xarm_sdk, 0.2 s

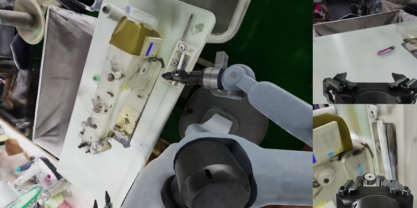R 253 -247 37, 85 38 -37, -46 19 -87, 31. L 295 452 111, 75 -29 -60, -36 -93 0, 103. Camera 55 -367 743, 24 32 -91, -85 -39 -36
right.set_servo_cartesian([252.7, -247.5, 37.1, -112.9, 19.9, -74.0])
right.set_gripper_position(254)
left.set_servo_cartesian([294.7, 452.3, 110.5, 179.9, -53.3, -21.0])
left.set_gripper_position(850)

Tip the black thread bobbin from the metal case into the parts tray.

right.set_servo_cartesian([250.0, -243.3, 35.1, -117.7, 37.0, -82.5])
right.set_gripper_position(161)
